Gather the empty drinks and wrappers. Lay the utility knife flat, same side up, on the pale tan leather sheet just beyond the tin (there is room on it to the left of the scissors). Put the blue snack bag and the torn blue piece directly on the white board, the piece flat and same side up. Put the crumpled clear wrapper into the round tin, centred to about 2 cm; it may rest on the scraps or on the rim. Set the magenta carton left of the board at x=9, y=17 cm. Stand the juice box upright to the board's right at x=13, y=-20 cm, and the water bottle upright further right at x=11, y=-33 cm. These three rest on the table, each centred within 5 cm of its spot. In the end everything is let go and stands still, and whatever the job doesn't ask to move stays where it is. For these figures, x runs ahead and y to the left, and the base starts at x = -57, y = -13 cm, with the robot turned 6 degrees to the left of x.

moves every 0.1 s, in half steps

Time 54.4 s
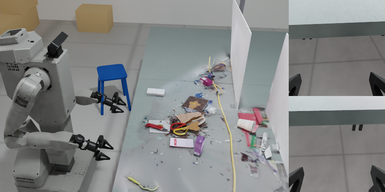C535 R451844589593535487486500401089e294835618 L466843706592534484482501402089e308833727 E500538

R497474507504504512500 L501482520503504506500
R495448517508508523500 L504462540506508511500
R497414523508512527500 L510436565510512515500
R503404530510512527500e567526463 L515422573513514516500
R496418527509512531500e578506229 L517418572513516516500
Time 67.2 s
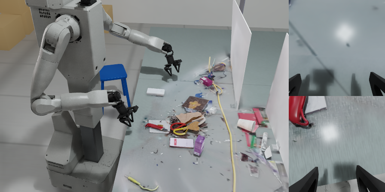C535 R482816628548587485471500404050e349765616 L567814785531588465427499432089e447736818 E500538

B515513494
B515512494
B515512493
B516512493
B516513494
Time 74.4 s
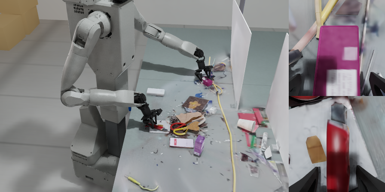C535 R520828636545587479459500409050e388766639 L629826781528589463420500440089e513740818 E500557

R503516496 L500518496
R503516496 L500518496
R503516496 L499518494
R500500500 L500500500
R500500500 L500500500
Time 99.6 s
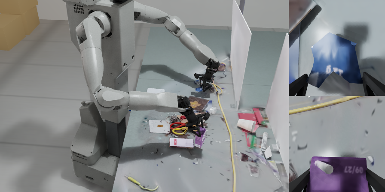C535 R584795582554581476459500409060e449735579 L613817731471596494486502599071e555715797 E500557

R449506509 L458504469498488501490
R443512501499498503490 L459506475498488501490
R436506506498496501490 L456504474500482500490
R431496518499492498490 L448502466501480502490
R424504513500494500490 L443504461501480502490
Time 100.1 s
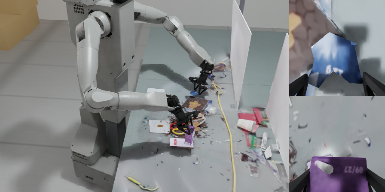C535 R569795586554581478463500407060e435733574 L601817721472595489472503596071e553716799 E500557

R422506514500494500490 L441504457500480500490
R423506515500494500490e429496488 L443502461500482500490
R426506516500494500490e431494491 L444504463501480502490
R420512519499494503490 L446504462501480502490
R420512519499492503490 L444502458498480501490
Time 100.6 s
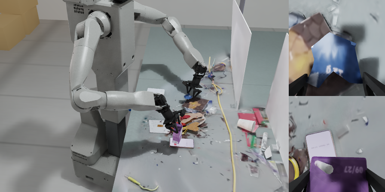C535 R551796591555582481468500405060e419730571 L588817710474595485456502590071e550719801 E500557

R425508514500494500490 L441502457498480501490e481524507
R426506512499494498490 L441504457500480500490e480528505
R427508514498494501490 L438510459501482502490
R426510516500494500490e437480495 L435512458501482502490
R424512517500494500490e438480497 L435506449499482503490
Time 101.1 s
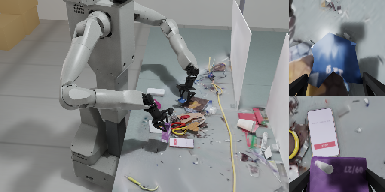C535 R534797595556581484473499404060e406723568 L575818699478596481440502580071e547723801 E500557

R421518521500494500490 L438502450498482501490
R418518520501492502490 L441502451498482501490
R424516517501494502490 L439502452499480503490
R427512514498494501490 L440504454499480503490
R436514511497494499490 L438504450498482501490
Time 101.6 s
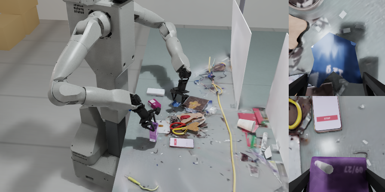C535 R516800600557581487479499402060e394716566 L562817688482596477426502567071e544729799 E500557

R442518513500494500490 L435504449498482501490
R448520512 L438504450499482503490e475544481
R468526507 L438504450499482503490e472548478
R486532503 L433506450499480503490
R496534502 L431508454501482502490
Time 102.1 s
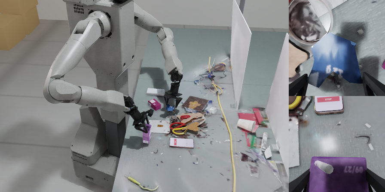C535 R507806602556582488481499402060e389712566 L548817676486596474415502553071e538738794 E500557

R501528502 L432506451499482503490
R502522504 L436502447498480501490
R502518504 L440502449498482501490
R502512504e495516509 L432506451499482503490
R502506504e495504513 L432506451499480503490
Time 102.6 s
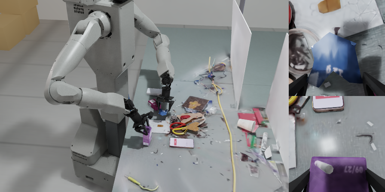C535 R508810601557581488481499402060e389715568 L535818664492595471407503537071e530748787 E500557

R498506505 L436508456497482504490
R496502506 L448504472500490504490e330590461
R496496506e499496498 L444502472503486505490e277612440
L438504459504476503490e237620413
R500504496 L419508453503472505490e213608391
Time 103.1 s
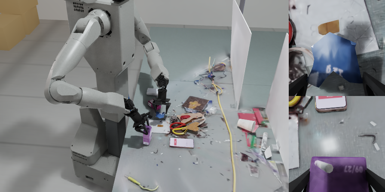C535 R508810603557581489481500402060e389715569 L531817658495595469405505531071e511759780 E500557

R500504496 L411526454504472507490e221590389
L414540462504472507490e241570393
L428546471504474507490e270550403
L441554484505478506490e306534417
L453556494505484506490e341520431
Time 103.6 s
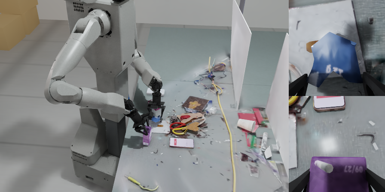C535 R508810602557581489481500402060e389715569 L522821651499595469402505519071e478770766 E500557

L461550497504492507490e377510444
L470540497501496506490e413504458
L479524494
L492516497
L505516502
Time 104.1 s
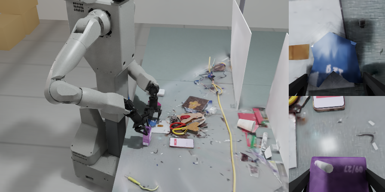C535 R508810602557581489481500402060e389715569 L517827650497595470401502517071e462770759 E500557

L506520504
L501516502
L500508500
hold
hold
hold
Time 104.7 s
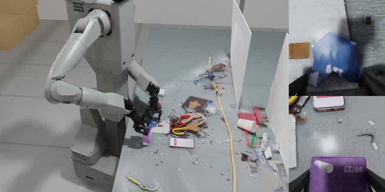C535 R508810602557581489481500402060e389715569 L518829651497595470401502517071e462770759 E500557

hold
hold
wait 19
R500502500500498500522 L500502500500500500514
R500502500500498500522 L500504500500500500508
R500504500500500500517 L500504500500500500506
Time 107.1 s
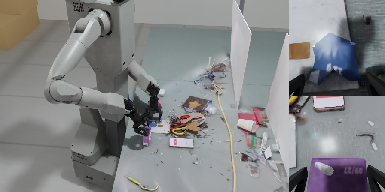C535 R507810602557581489481499402080e389714569 L518829651497595470401502517080e462770759 E500557

R502504499
R501504502
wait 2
R492484502 L500474500
R483462502 L500444500
R472440502 L532434507499498498500
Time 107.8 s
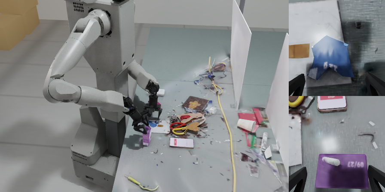C535 R506805603557581490482500402081e388711567 L516823650495595469401500517080e462770759 E500557

R465428497 L569446518499494498500e511504486
R467438501 L595470525498488496500e499504471
R470452503 L584484517496488497500
R478464500 L543492501495494503500
R485482501 L556496510496494502500e498502463
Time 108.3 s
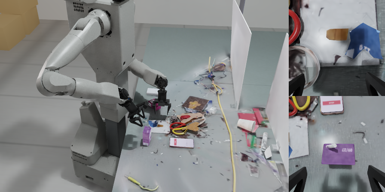C535 R500792604557581489482500402081e384699564 L534817655497595468400501510080e465771755 E500557

R493496499 L580494519499490498500e501502457
R496506497 L569492509497490499500
R497506499 L554492500496494502504
R497506499 L568492511496492500500
R498504501 L576494519497492499500e525502474
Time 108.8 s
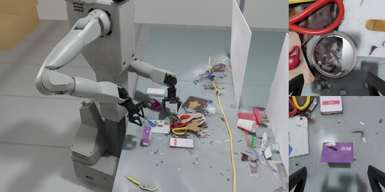C535 R499791604557581489482499402081e383698563 L551816660500594466400501501082e469771749 E500557

L572492516497492499500e526502472
L567492510497492499500
L562492503497494499500
L571492512497492499500
L577492516497492499500
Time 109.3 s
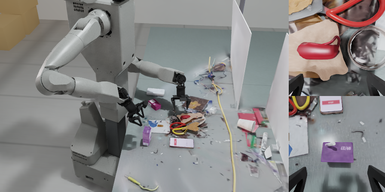C535 R499791604557581489482499402081e383698563 L567815664503593464400500494083e476770744 E500557

L571492514497492499500
L571490514497492499506
L574492515497492499506
L573492518499492498500
L576494519499492498500
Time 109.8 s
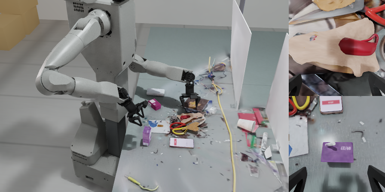C535 R499791604557581489482499402081e383698563 L582814667505592462401500487088e485769741 E500557

L579496520499492498500
L574498519499492498500
L576498519499492498500
L576502519497492499500
L574502519497492499500
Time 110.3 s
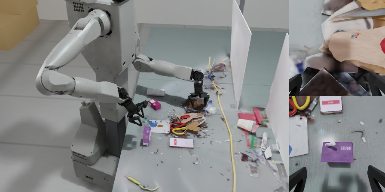C535 R499791604557581489482499402081e383698563 L600814671507592460402499479088e497766738 E500557

L575504521499490498500
L571506519499492498500
L562506514499494498500
L548502512499496498500
L539500512500496500500
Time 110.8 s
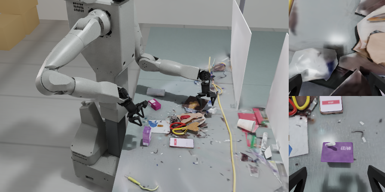C535 R499791604557581489482499402081e383698563 L612816674510591460403499474088e506763735 E500557

L534502510
L534502510499496498500
L531500509
L524500508
L521502506500498500500
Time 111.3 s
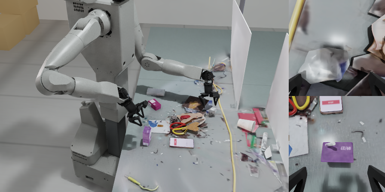C535 R499791604557581489482499402081e383698563 L618817676511591459404499472088e510761734 E500557

L521500507
L522500509
L521498507
L517498507
L512496505
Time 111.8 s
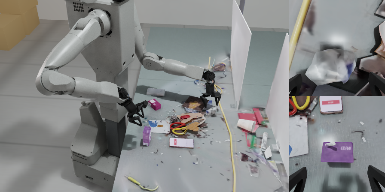C535 R499791604557581489482499402081e383698563 L621818676511591459404498471088e513760733 E500557

L507498505
L507498505
L506498504
L505498506
L504498505
L504500503
hold
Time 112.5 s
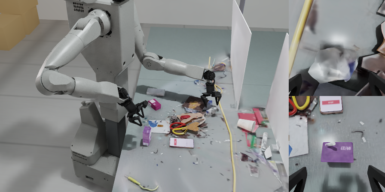C535 R499791604557581489482499402081e383698563 L622817677511591460404499471088e513760734 E500557

hold
hold
hold
hold
L500504500
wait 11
L500504500504514498500
L499506498507530496500
L503506501511538495500
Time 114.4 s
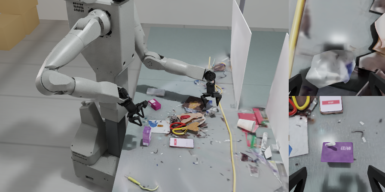C535 R499791604557581489482499402081e383698563 L621818676508591460402500481088e515759735 E500557

L511504508512536492500
L509502509510538493500
L505504506511538495500
L504506505511538495500
L506504504511538495500
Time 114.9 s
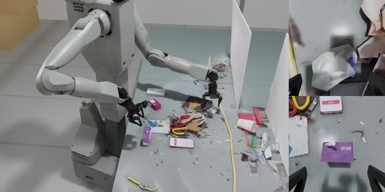C535 R499791604557581489482499402081e383698563 L621818676499594467402506519088e523755738 E500557

L506504504511538495500
L506504504510538493500
L506504504510538493500
L504506505511538495500
L504506505511536495500
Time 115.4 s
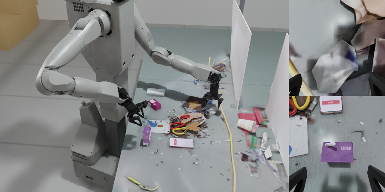C535 R499791604557581489482499402081e383698563 L622819675495597476415508551088e530751739 E500557

L505502502511536495500
L505504502511538495496
L505504502511538495500e525484506
L504504505511538495500e524486508
L508502507510538493500
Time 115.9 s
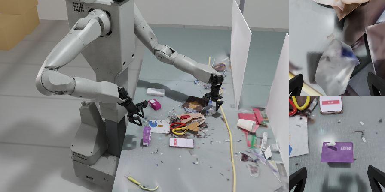C535 R499791604557581489482499402081e383698563 L621820675493599487438506578084e535748739 E500557

L508504507510538493500
L506506504511538495500
L503506501509538496500
L504504500508538494500
L505516502508528494500
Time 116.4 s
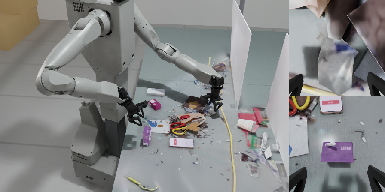C535 R499791604557581489482499402081e383698563 L622821675495600496467502594084e538745739 E500557

L507530501507520496500
L503536501504510500500
L499532498
L496528491
L495526489
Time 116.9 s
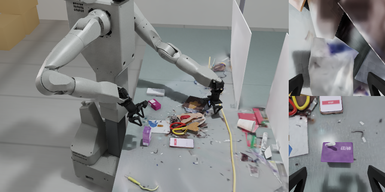C535 R499791604557581489482499402081e383698563 L624827677496600499472500596084e540743736 E500557

L494518492500502500460
L495508494500502500460
L496504495500502500471
L496504495500502500486
L496504495500500500486
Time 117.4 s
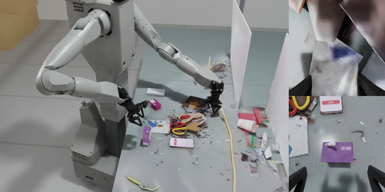C535 R499791604557581489482499402081e383698563 L624828676496600499472500596055e540743736 E500557

L496506497500500500486
L497496495
L498486496
L498470496e506502522
L498462501e508502530
L506446513
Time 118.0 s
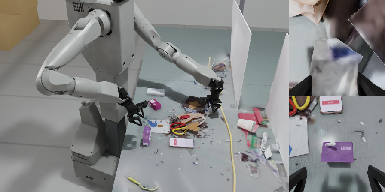C535 R499791604557581489482499402081e383698563 L622822673496600499474500597055e540743738 E500557

L512436516
L509460509
L502490504
L496508506
L495510504
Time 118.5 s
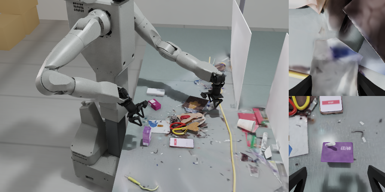C535 R499791604557581489482499402081e383698563 L623814675497600499474500596055e541743741 E500557

L497506504
L500506504
L500506504
L500504504
L499504503
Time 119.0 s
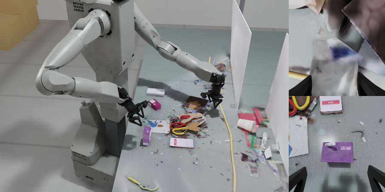C535 R499791604557581489482499402081e383698563 L623814675496600499473500596055e540744742 E500557

L501504502
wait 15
L471502490500496500490
L442500482500492500490
L447506483498494501490
L442514486499494503490
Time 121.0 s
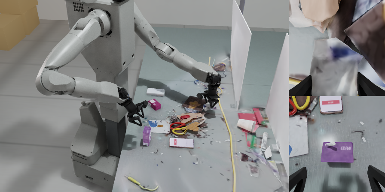C535 R499791604557581489482499402081e383698563 L615814673497600499469500595055e536748744 E500557

L437508484501490502490
L430500474498490501490
L424504477498490501490e471526527
L422506478500488500490e474522528
L428502480500490500490
